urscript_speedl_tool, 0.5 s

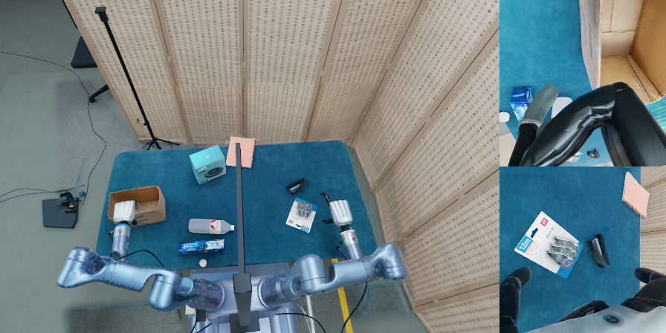R 338 1156 544, -41 75 52, -10 -61 79, 105, tips 10 68 137, 5 159 139, -8 82 87, -26 81 81, -40 82 67. L -490 1195 522, 32 92 24, -17 -20 96, 52, tips 17 93 116, 33 134 135, 33 87 88, 41 86 64, 54 83 52. Camera 1378, 1 84 55, 100 -1 0

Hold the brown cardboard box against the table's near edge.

speedl(in_tool([0.000, 0.000, 0.000, 0.00, 0.00, 0.00]), a=5) # right
rq_move(0) # right
set_thumb([0.000, 0.000, 0.000]) # right
set_index([0.000, 0.000, 0.000]) # right
set_middle([0.000, 0.000, 0.000]) # right
set_ring([0.000, 0.000, 0.000]) # right
set_little([0.000, 0.000, 0.000]) # right
speedl(in_tool([0.028, 0.030, 0.010, 0.20, 0.30, -0.13]), a=5) # left
rq_move(132) # left
set_thumb([0.000, 0.000, 0.000]) # left
set_index([0.000, 0.000, 0.000]) # left
set_middle([0.000, 0.000, 0.000]) # left
set_ring([0.000, 0.000, 0.000]) # left
set_little([0.000, 0.000, 0.000]) # left
